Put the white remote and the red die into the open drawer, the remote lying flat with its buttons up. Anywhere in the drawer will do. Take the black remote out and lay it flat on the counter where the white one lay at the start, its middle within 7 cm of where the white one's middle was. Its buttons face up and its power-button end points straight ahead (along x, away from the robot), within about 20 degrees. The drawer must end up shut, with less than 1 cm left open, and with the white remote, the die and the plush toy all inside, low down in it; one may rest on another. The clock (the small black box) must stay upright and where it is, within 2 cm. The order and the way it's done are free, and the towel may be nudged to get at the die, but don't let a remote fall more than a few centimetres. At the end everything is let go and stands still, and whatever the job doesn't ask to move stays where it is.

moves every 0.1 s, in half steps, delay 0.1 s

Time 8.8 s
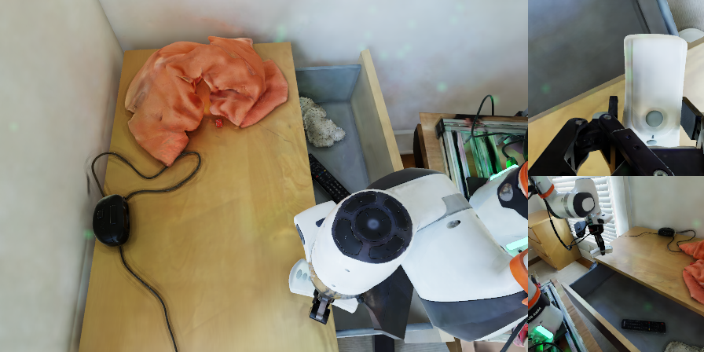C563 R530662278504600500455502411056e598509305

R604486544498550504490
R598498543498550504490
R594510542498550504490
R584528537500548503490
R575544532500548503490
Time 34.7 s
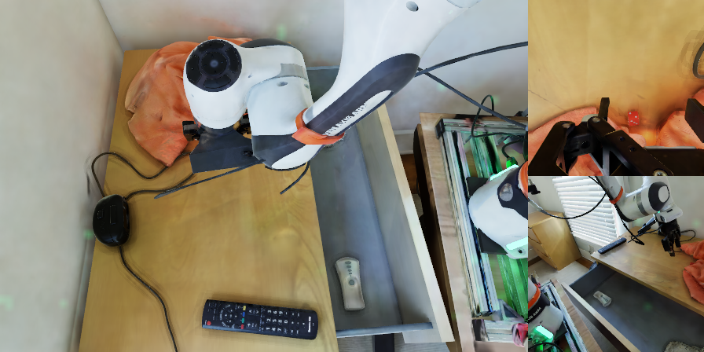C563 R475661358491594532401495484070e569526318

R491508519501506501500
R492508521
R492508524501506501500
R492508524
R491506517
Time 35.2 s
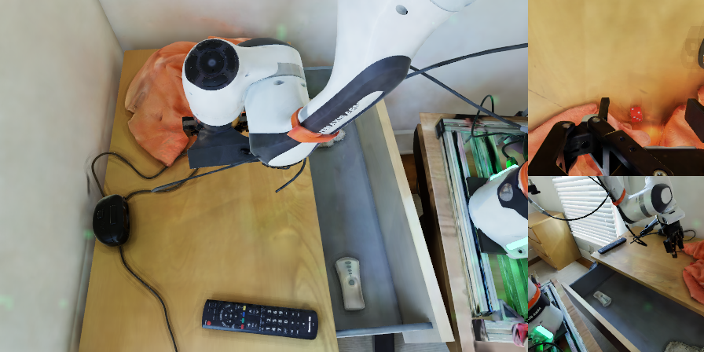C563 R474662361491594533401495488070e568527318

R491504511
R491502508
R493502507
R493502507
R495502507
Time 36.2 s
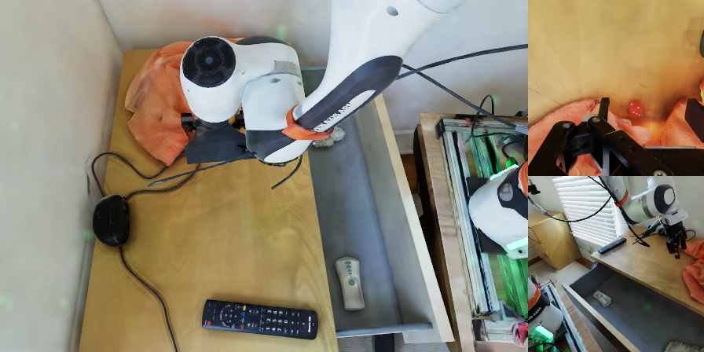C563 R473662364491594534401494489070e567529319

R502500496
hold
hold
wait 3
R499518511500500497466
R499538523500500497466
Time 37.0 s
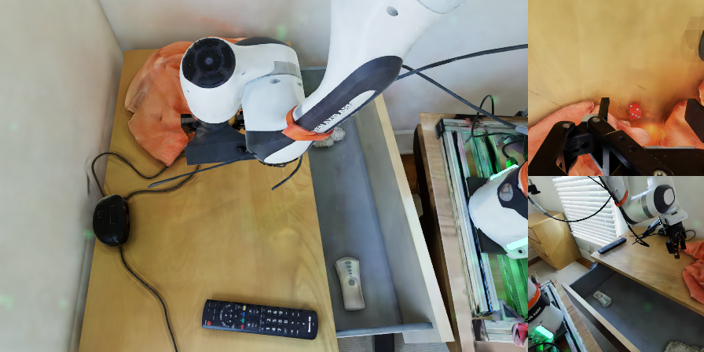C563 R473663363491594533401495488068e566529319

R497550535500500500469
R492552539500500500479
R488546538500500500489
R487532533
R484522528
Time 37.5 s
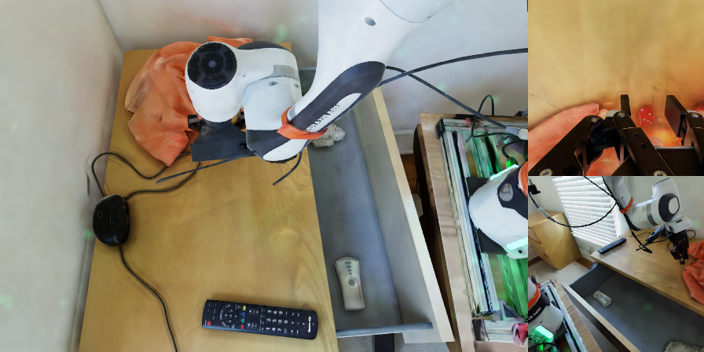C563 R474670369493594534401496489036e563533322

R485514522
R486510518
R489508518
R489506518
R489506521
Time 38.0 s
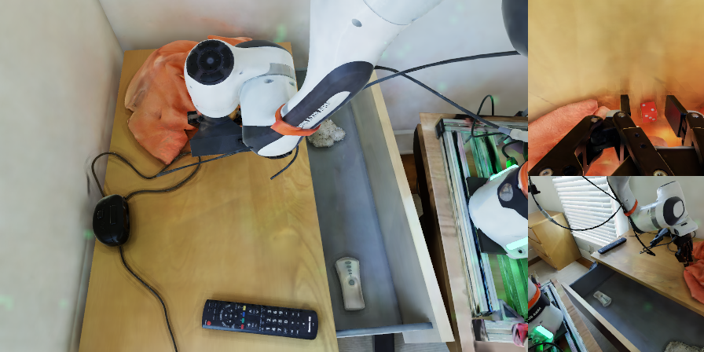C563 R473672374493594534401496488036e561535323

R491506517
R491504511
R491504505
R493504501
R492504500
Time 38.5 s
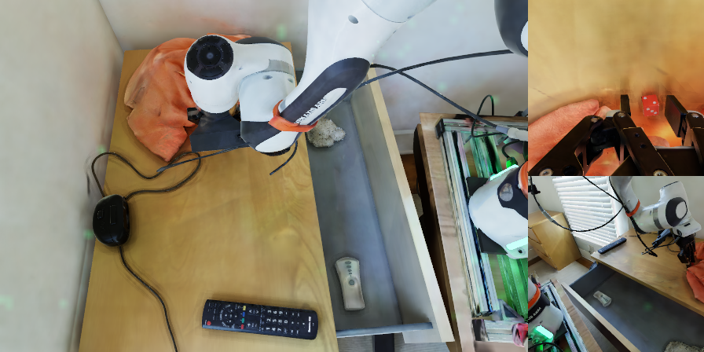C563 R473672376493594534401496488036e561536325

R493504501
R493504501
R496502501
hold
hold
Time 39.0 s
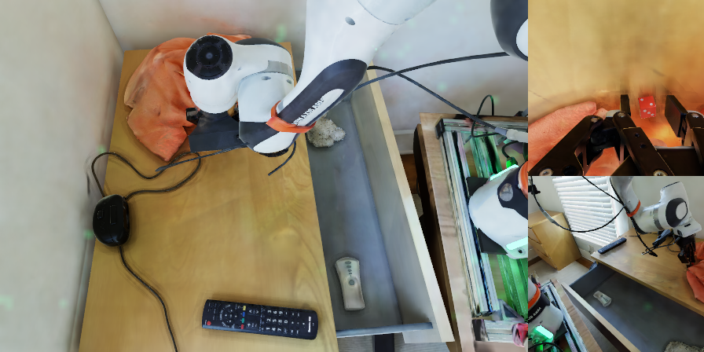C563 R472672376492594533401496489036e560537325

hold
hold
hold
hold
hold
R501500501500500500464
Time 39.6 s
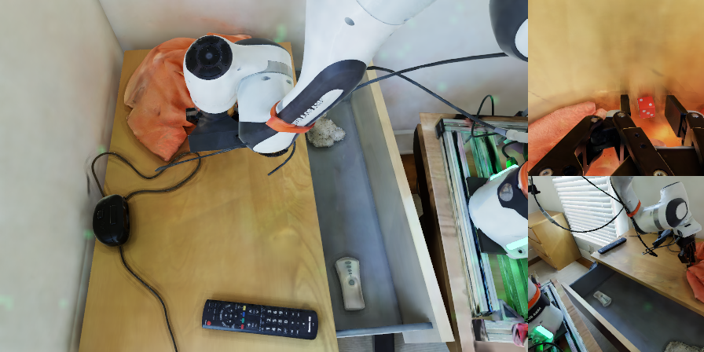C563 R472672376492594533401496489036e560537325

R501500501500500500464
R501500501500500500466
R501500499500500500477
R501500499500500500485
R501500499500500500485
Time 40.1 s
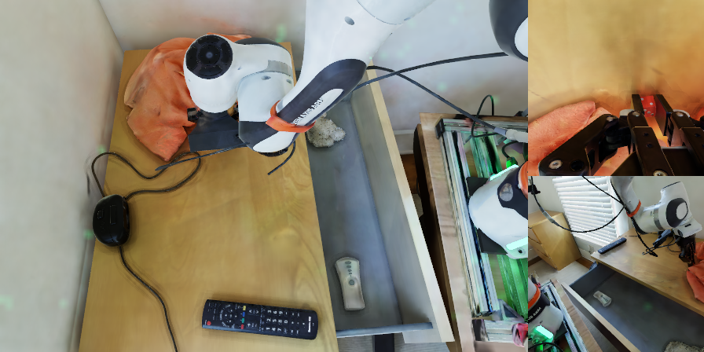C563 R472672376492594533401495489015e560537325

R501500499500500500485
hold
R505478482
R506456465
R525438450500502500490
R547424442499504499490
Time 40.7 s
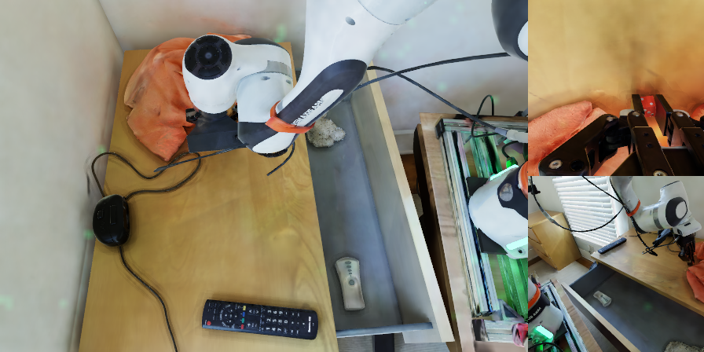C563 R470671375491594533401495487015e561536324

R583432449493506495490
R608446459489508494490
R626462472488508492490
R631474478485506492490
R630480483485504492490
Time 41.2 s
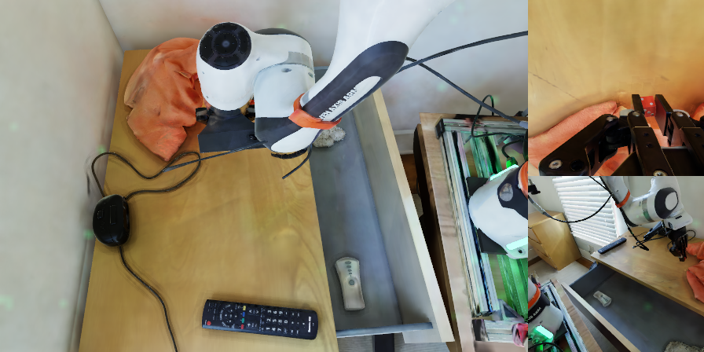C563 R481663368492595530401495489015e569526322

R624482482485504495490
R619482479483502496490
R617482475483502499490
R616482476483502499490
R616480476483502499490
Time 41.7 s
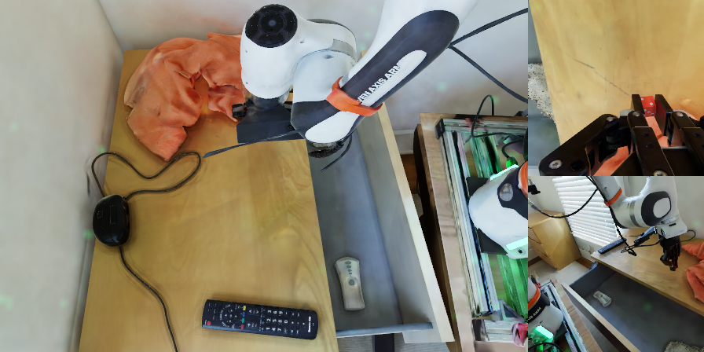C563 R500663368497598522400498492015e579519324

R615480475485500498490
R613478476485500498490
R612478475486500499490
R610478476484502501490
R610482476484502501490
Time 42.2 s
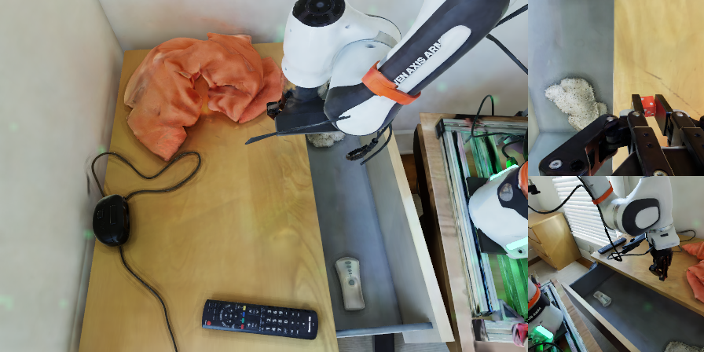C563 R519663367500599513400500494015e589513326

R610486479484502501490
R607496479486500499490
R603506480486500499490
R593522478489500499490
R585536480490502501490
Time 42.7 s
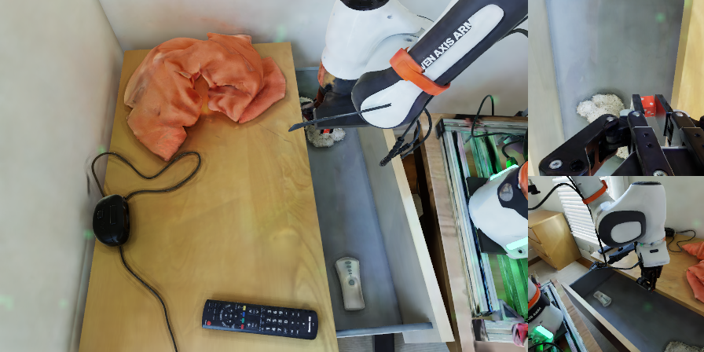C563 R538665366501600503400502495015e596510327

R567554482493502501490
R555568486
R536584489
R525596491
R513602494
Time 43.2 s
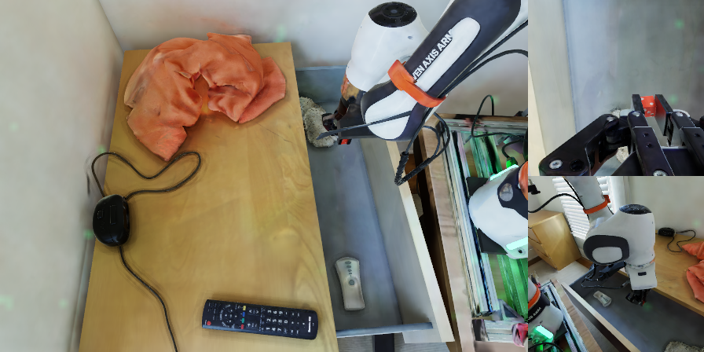C563 R548676364500600499400500496015e592513330

R506606497500502497490
R497606500
R492608500
R490608498
R490608498
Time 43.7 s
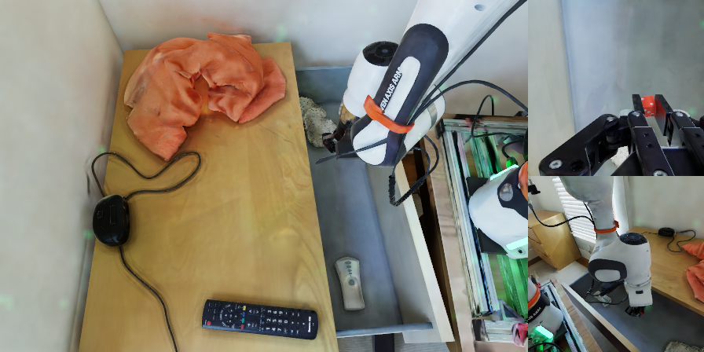C563 R551693363502600501400502497015e577526341

R490608498
R489608499
R489604499
R487596498
R487580498
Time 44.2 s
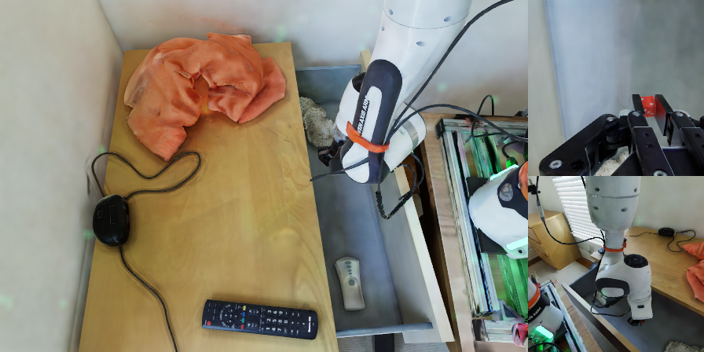C563 R551711364502600501400503497015e566542350

R486566496
R486554496
R488544495
R488536495
R489530494
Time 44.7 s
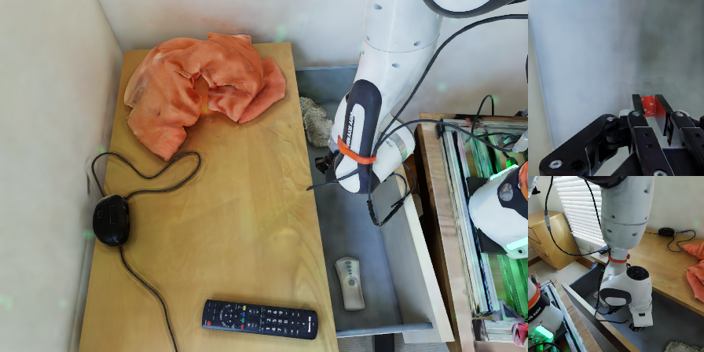C563 R551722364503600501400503498015e562554354

R488520492
R488518492
R488518492
R489520494
R490520492
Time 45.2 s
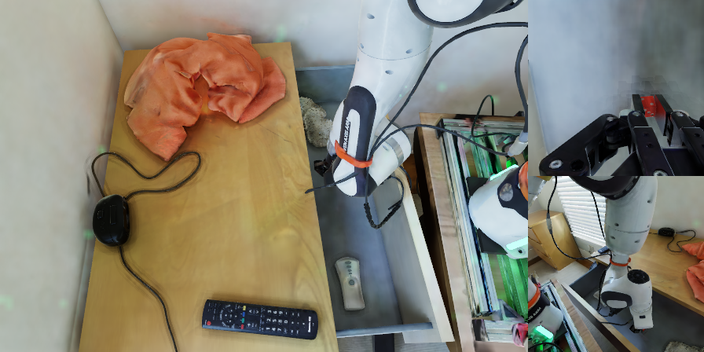C563 R551726364503600501400503498015e561558356

R490516492
R490510492
R490506492
R490502492
R490502492
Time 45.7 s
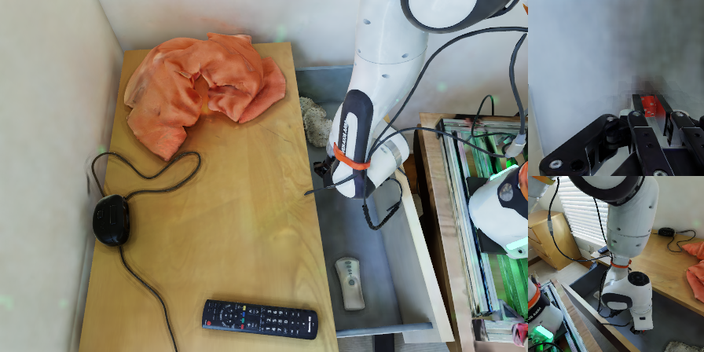C563 R551728364503600501400503498015e560560356

R489500491
R493500493
R496500496
R497500497
hold
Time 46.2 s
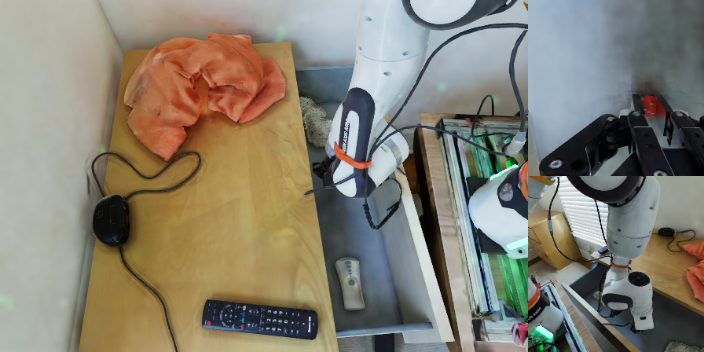C563 R550728364502600500400502496015e561560357

hold
hold
hold
hold
hold
R500500500500502500521
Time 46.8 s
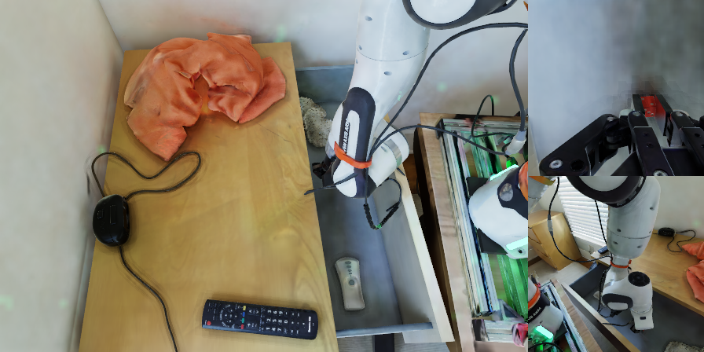C563 R550728363501600499400501497014e561560357

R500502500500502500521
R500500500500500500521
R500500500500500500513
R500472500
R500444500
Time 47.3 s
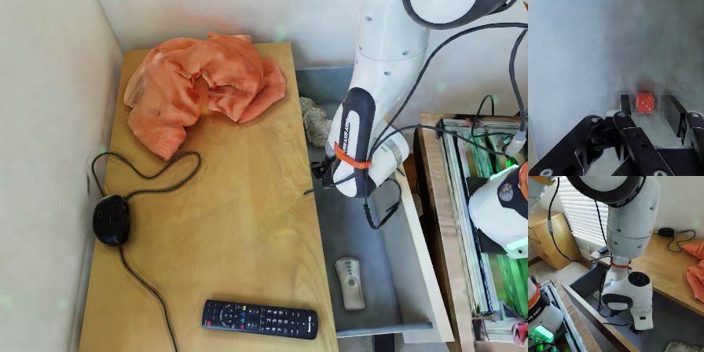C563 R550728363501600499400501498035e561559357

R501404510500492500500
R505366517497482500500
R513344529496466498500
R523336541496454496500
R530336548496446496500
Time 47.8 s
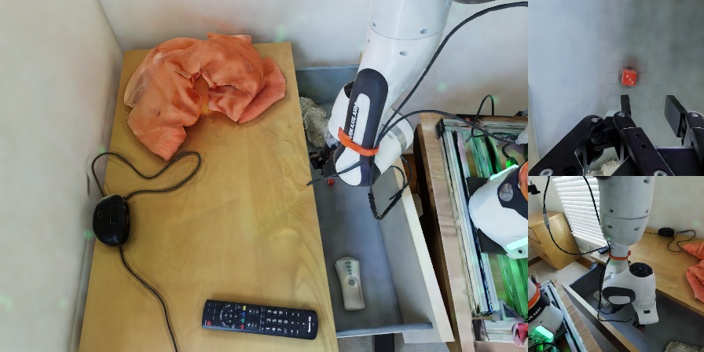C563 R546715367499600500401499489035e566548355

R534340550496442493500
R540344547496442493500
R544348546496440496500
R560366543496442496500
R574382541496444496500
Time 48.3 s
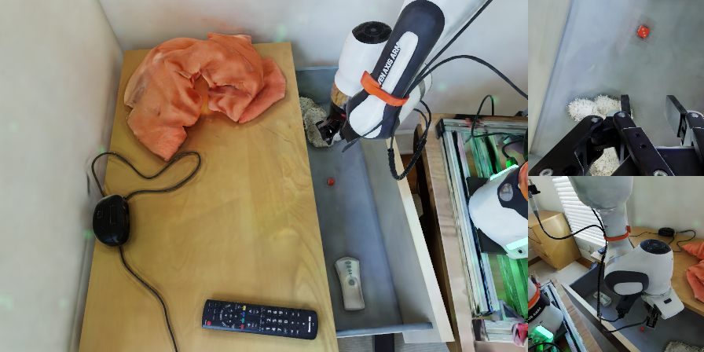C563 R548691379500600500410500456035e582526349

R590408532496446496500
R597428523496448496500
R603450515497448497500
R606464510497446497500
R606474507497446497500
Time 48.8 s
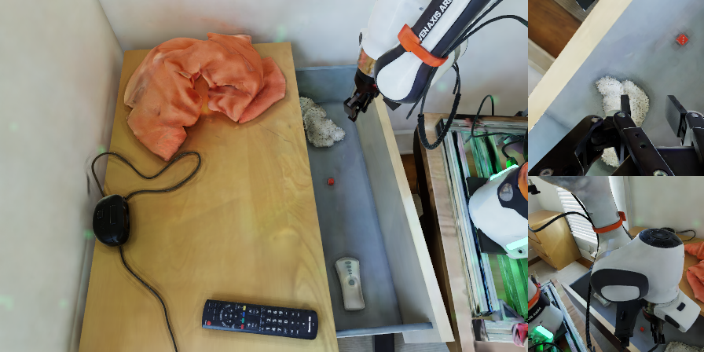C563 R563679388502600500429501430035e598516347

R604478508497446497500
R603478510499446499500
R600478512500446500500
R597484512500446500500
R596492513501446501500
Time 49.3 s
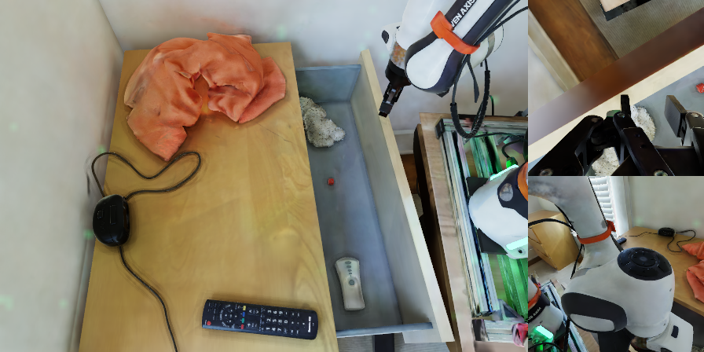C563 R582678392504600498454500411035e606514349

R579516510501446501500
R566540508503448500500
R534560502501452501500
R506576497500456500500
R473560497500468503500
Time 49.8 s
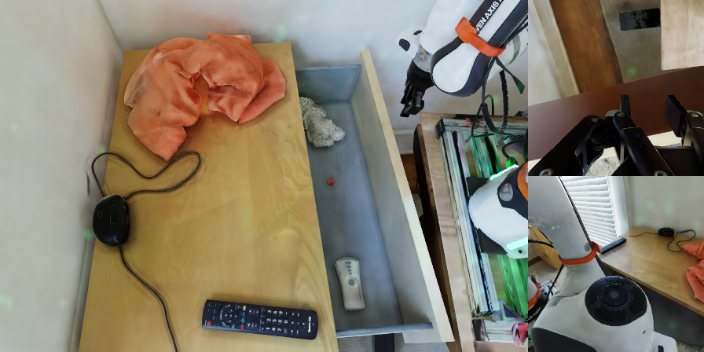C563 R594683393503600500483501401035e609517354

R452540503501478504500
R440520508503484506500
R436506509504488507500
R430500506504490507500
R422496503504492510500
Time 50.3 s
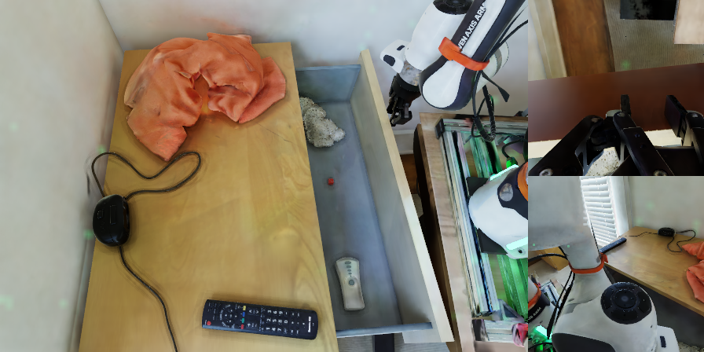C563 R586690392500600500494500400035e604523361

R402496502505492512500
R385496501505494514500
R375496499506494516500
R373496499505496517500
R373496499505496517500
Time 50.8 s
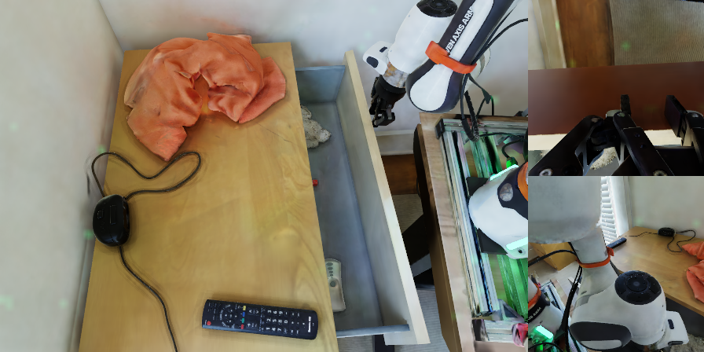C563 R573690391494600501500501400035e601524362

R375496499503496516500
R378496499505496514500
R378498499505496514500
R378498499503496516500
R375498499503496516500
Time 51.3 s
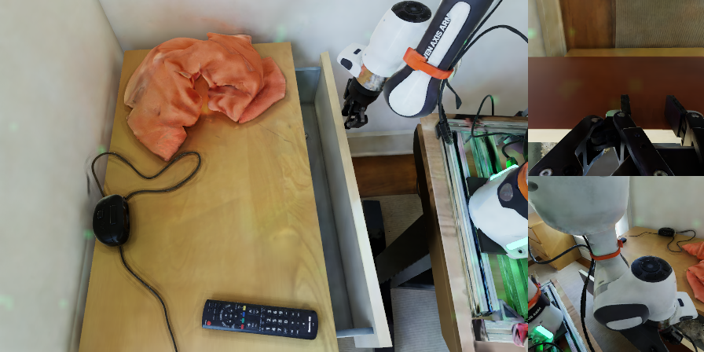C563 R554690390487599503504503400035e596527363

R377496498503498516500
R384496500503498516500
R405496499504498513500
R415496501502500511500
R429498502502500509500
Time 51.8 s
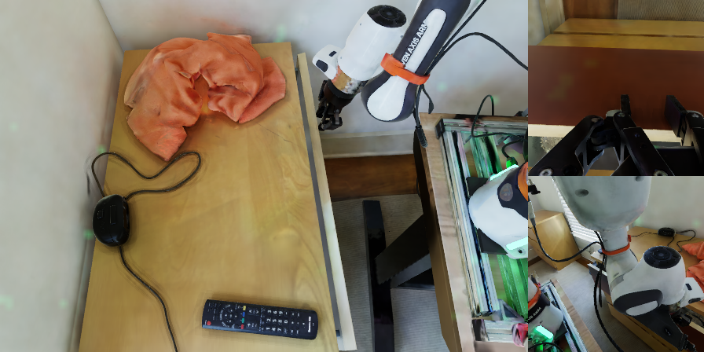C563 R535690389479598503507505400035e591531364

R443498503501500507500
R447498504
R452498503
R455496503
R457496503
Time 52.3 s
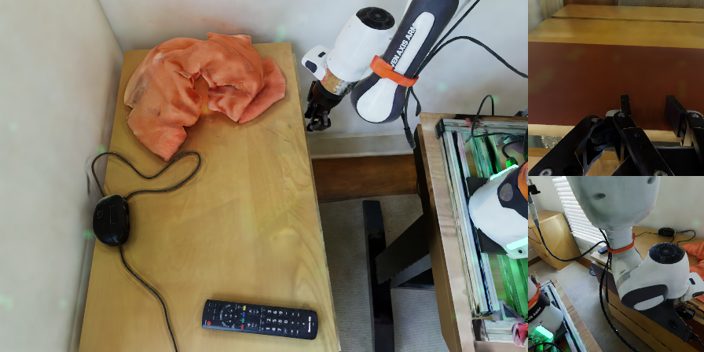C563 R529690389476597503507505400035e589533364

R457496503
R459496502
R459496502
R462496502
R466496504
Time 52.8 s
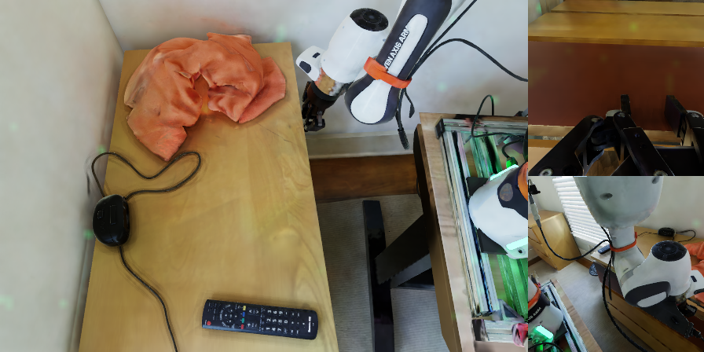C563 R526690388476597503506505400035e587533364

R464494502
R464494502
R464494502
R464494502
R464494502
R464494502
R464494502
R488492505501500501540
R511490506501500501540
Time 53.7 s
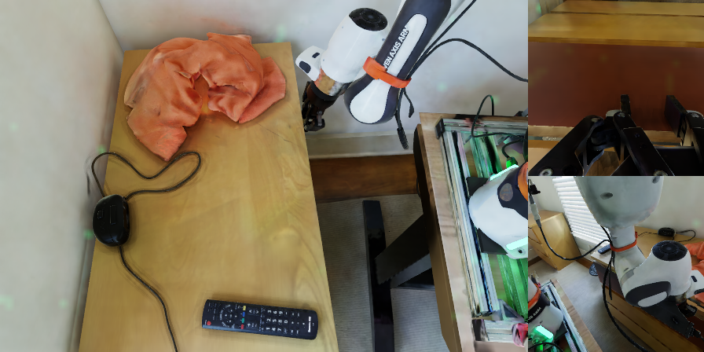C563 R526690388476597503506505400036e588533364

R532476509501500501540
R553464508501500501538
R558444504503498500528
R555426501503496500519
R541422498504496499510
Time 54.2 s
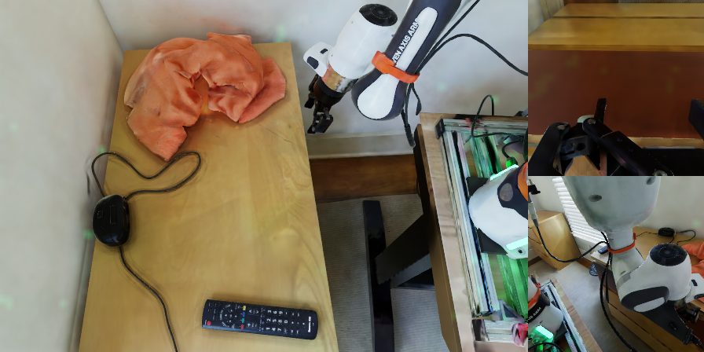C563 R531688390475597503504504400080e592532365

R536428495504494496500
R533450492503494494500
R527466491502494493500
R525478491502494493500
R522484494502494493500
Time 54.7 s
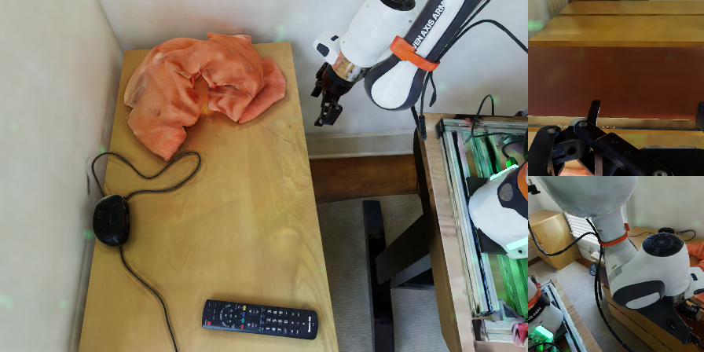C563 R533680390473596504503505400085e599526362

R520486495502494493500
R519484497502494493500
R517484498503494494500
R513486499
R508492500
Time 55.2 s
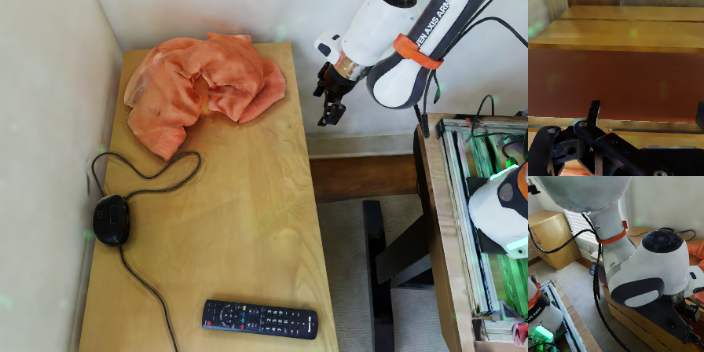C563 R535679390475597504506505400085e599524361

R503498500
hold
R499504501
R497504500
R497504500
R497504500
R497504500
R497504500
R497504500
R497504500
R497504500
R497504500
R496504501
R497504503
R497502503
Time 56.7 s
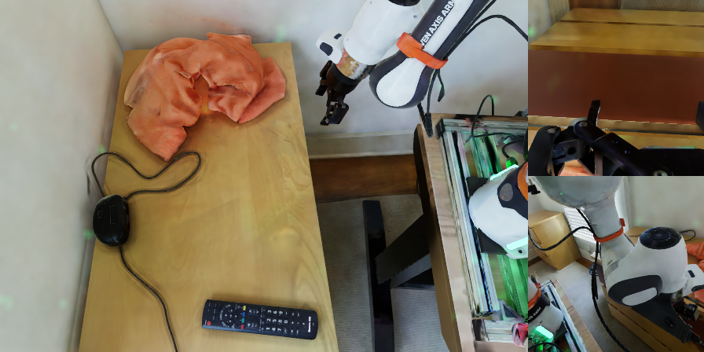C563 R536678389476597504507506400085e600523359

R496502504
R496500504
R496500504
R496500504
R497500503
hold
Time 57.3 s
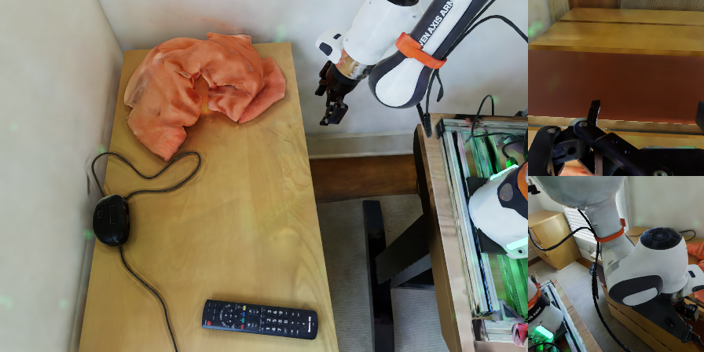C563 R536678390476597504507506400085e600523359

hold
hold
hold
hold
hold
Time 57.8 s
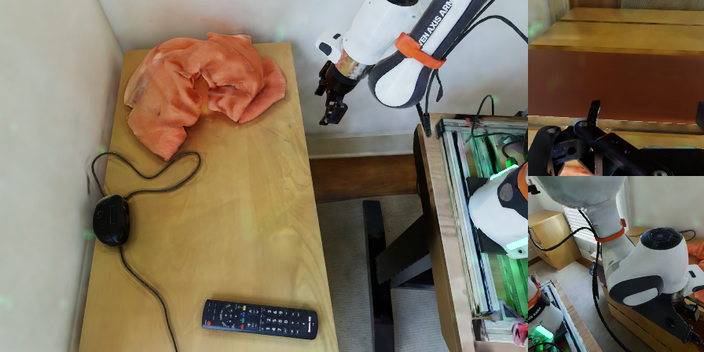C563 R536678390476597504507506400085e600523359

hold
hold
hold
hold
hold
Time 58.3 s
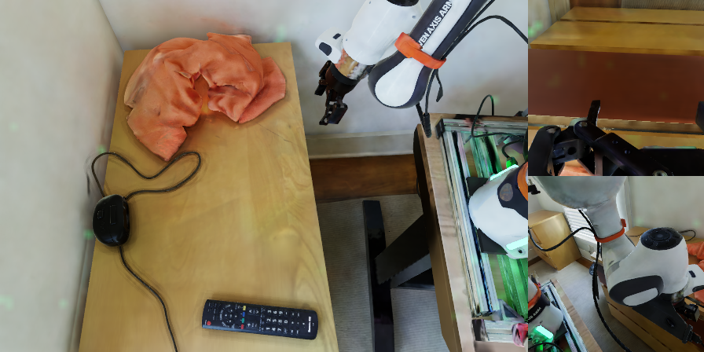C563 R535678390476597504507506400085e600523360

hold
hold
hold
hold
hold
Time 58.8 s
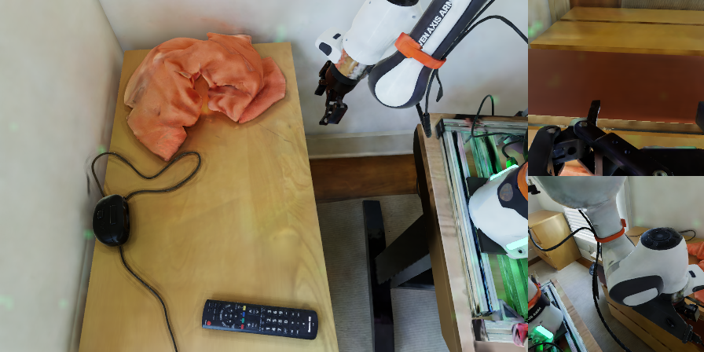C563 R535678390476597504507506400085e600523360

done
